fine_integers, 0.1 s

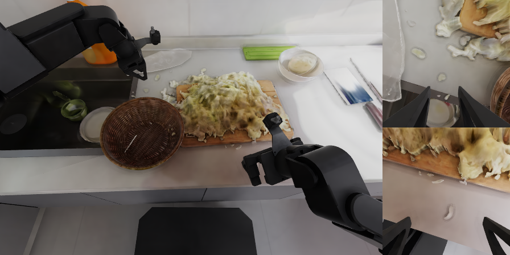R 369 -159 62, 41 15 -90, 35 -94 0, 99. L 650 187 88, 9 -25 -96, -94 -35 0, 38. Base. Camera 219 25 483, 50 0 -87, 1 -100 0
36907,-15857,6247,-29388,-5224,-6777,9926,64961,18707,8842,24388,-16879,3300,3834,0,0,0

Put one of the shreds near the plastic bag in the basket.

36928,-15883,6249,-29391,-5210,-6773,9926,65106,18899,8182,23455,-18515,2798,3838,-28,0,-1
